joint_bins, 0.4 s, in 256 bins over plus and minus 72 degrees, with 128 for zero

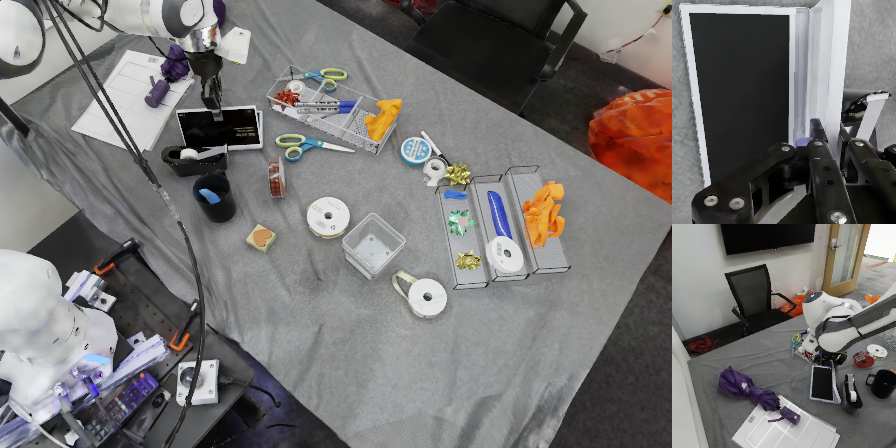R joints 34 37 -15 -99 1 118 -113, 554 183 106, -23 -25 -94, -69 -64 34, 10. Camera 166 -514 985, 35 29 -89, 64 -77 0

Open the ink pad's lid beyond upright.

126 117 130 107 136 157 121 0
